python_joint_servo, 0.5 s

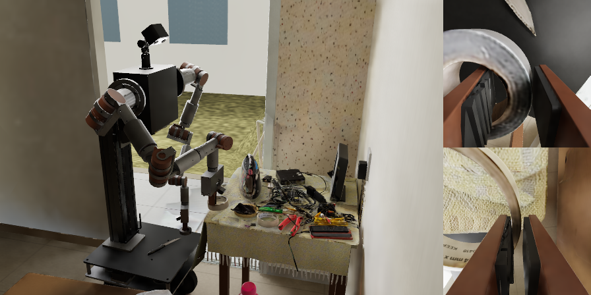R joints -40 55 36 -101 60 103 65, 391 -275 81, -1 -1 -100, -2 -100 1, 7. L joints -70 -101 147 -55 28 49 74, 60 141 -351, 2 -8 -100, -38 92 -9, 24. Camera 933 -1683 876, -32 88 -34, 94 34 0
right.servo_j([-0.706, 0.967, 0.634, -1.765, 1.050, 1.806, 1.138])
right.gripper.move(0.007)
left.servo_j([-1.220, -1.757, 2.569, -0.964, 0.492, 0.860, 1.286])
left.gripper.move(0.024)

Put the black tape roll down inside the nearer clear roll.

right.gripper.move(0.000)
left.servo_j([-1.129, -1.662, 2.598, -1.517, 0.426, 1.205, 1.452])
left.gripper.move(0.000)
